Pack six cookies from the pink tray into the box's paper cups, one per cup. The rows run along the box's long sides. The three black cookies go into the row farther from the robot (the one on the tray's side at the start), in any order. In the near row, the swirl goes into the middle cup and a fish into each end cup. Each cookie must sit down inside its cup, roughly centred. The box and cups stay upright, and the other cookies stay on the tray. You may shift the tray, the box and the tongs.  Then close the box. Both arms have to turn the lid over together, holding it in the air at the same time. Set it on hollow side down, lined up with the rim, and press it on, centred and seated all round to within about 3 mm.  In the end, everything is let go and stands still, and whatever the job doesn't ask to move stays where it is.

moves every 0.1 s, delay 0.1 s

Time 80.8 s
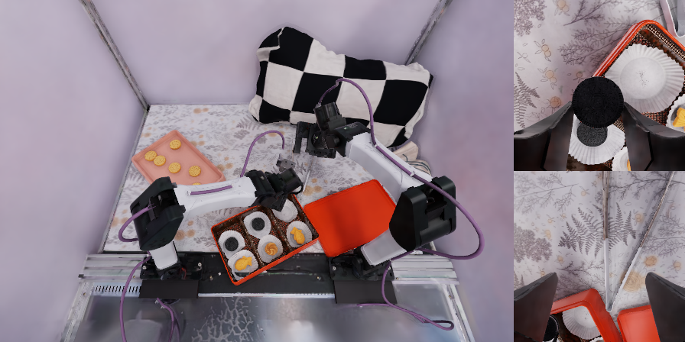C559 R541675373479580556597525500089 L510693335516586549590507458045

L519489492
L524497488500502500490
L526508486
L526518487499502503490
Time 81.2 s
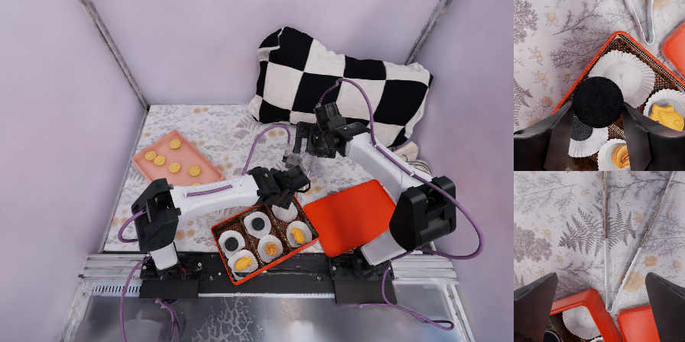C559 R541675373479580556597525500089 L518685333522583551590503457045

L521529490499501503490
L516534494
L509538497
L507542500
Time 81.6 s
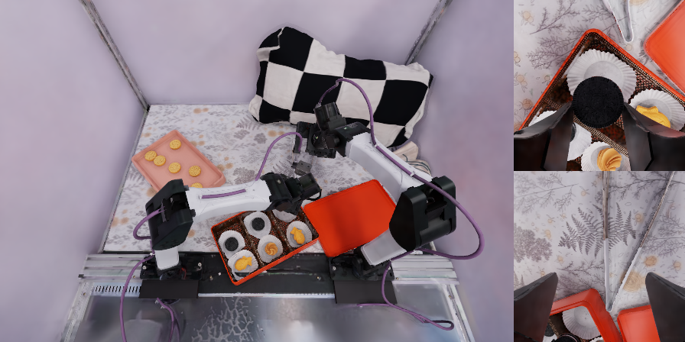C559 R541675373479580556597525500089 L523690331521584550590504456045

L503543499
L500544497499501503490
L499541497499501503490
L499539497499501503490
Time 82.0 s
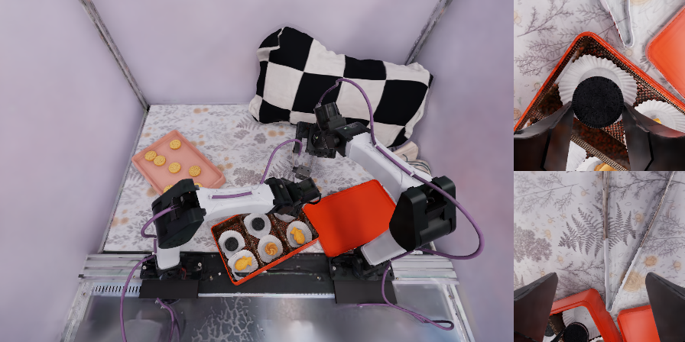C559 R541675373479580556597525500089 L524697331521584550590504457045

L498535496499501503490
L497532496499501504490
L496527496499501503490
L496523496499501503490
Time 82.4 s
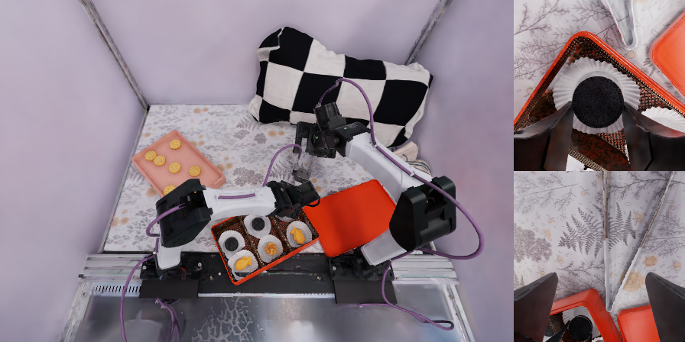C559 R541675373479580556597525500089 L524702332521584550590504457045

L496522495499501503490
L496520496499501504490
L496520496499501504490
L495520495499501504490
